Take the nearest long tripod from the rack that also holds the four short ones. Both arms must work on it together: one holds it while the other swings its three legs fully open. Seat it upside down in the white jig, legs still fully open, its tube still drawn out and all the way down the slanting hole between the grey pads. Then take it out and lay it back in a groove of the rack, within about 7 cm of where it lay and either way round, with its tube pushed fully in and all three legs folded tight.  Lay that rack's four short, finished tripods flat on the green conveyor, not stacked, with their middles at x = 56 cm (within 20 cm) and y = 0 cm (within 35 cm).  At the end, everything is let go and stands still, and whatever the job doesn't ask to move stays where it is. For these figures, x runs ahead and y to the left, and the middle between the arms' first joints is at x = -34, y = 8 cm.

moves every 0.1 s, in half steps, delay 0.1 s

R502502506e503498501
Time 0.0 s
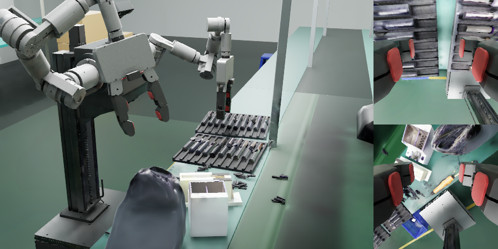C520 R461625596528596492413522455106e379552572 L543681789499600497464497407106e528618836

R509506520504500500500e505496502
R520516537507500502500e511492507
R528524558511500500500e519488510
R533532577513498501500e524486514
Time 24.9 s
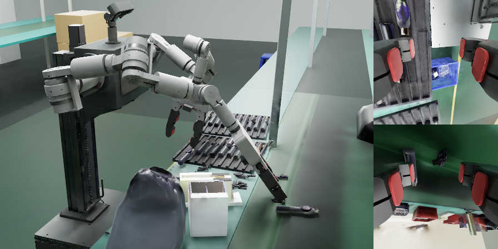C520 R576698621556582504492500600106e451582602 L489695740476597509412474540106e522625787

R399516661499448509500e486476484
R384508666500444506500e482474481
R368502664501442504500e480472480
R354496658501442504500e478472480
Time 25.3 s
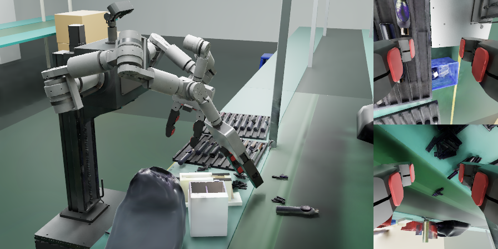C520 R553701655546585525454499589106e448577599 L489695740476597509412474540106e522625787

R347488646503442501500e479474482
R344482632502444499500e479474482
R346480614503448497500e479476484
R354482594503452497500e479480484
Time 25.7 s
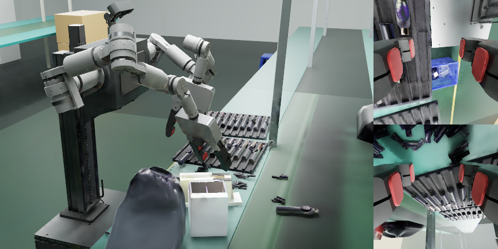C520 R520699685531585542422497562106e443572595 L489695740476597509412474540106e522625787

R371482573501460497500e483484487
R392484555501466497500e486486490
R419488536501474497500e488488492
R452492520502486499500e492494495
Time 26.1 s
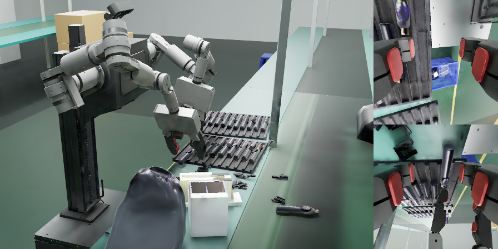C520 R495696699519584551407498538106e440569593 L489695740476597509412474540106e522625787

R484496508e497498497
hold
hold
hold
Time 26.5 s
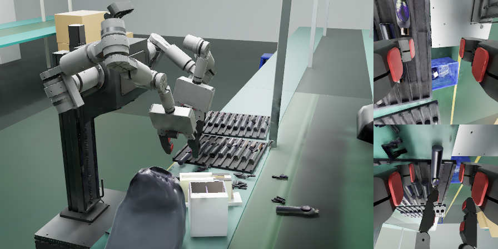C520 R490695701517584552406498534106e440568592 L489695740476597509412474540106e522625787

hold
R497510499 L505498509
R497520497 L513494519
R499514498 L510496516
R499516498 L512496515
R499522498 L513496519
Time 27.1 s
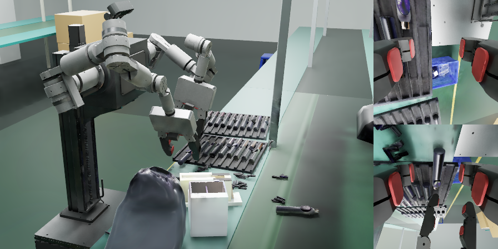C520 R491697700518584552406498534106e440569592 L491694743476597509412474540106e523625789

R499516498 L509496514
R500516500500500500493 L509496514
R500522500500500500493e507498514 L514496520
R498516501500500500488e504496511 L512498515
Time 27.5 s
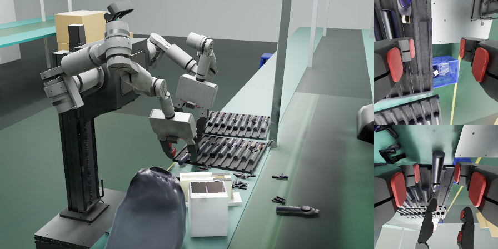C520 R490701700517584552406498534095e441570593 L493693746476597508412474540106e524625792

R500514500500500500487 L511498513
R501518502500500500487 L513496519
R500516500500500500487 L515496522
R498508501500500500487 L515496522
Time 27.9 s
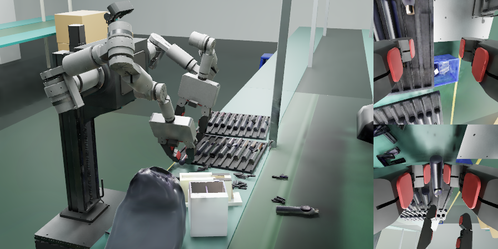C520 R491705700517584552406498534055e443571595 L496693749476597508412474540106e525625795

R501506502500500500487 L516498522
R502508506500500500487 L516498522e512486526
R500508506500500500487 L516498522e512484527
R501506504499500498490 L515498522
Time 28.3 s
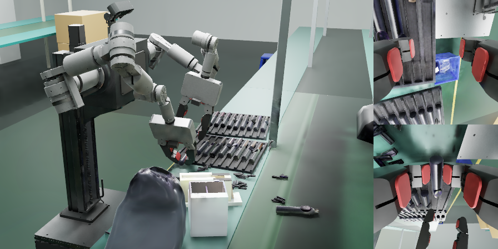C520 R491706701517584552406498534023e443571596 L499692754476597509412474540106e527624800

R503504501499500498490 L514498520
R501502502500500500493 L514498520
R500494500 L516500522
R500486500 L517502524
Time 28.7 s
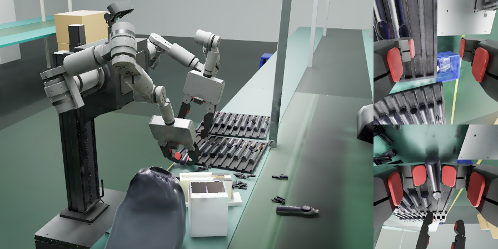C520 R490707701518584552406499534003e444571597 L502692758476597508412475540106e528623805

R500482500 L517502524e508488529
R500482500 L515500522e508484529
R500488500 L510500516
R500486500 L509502514
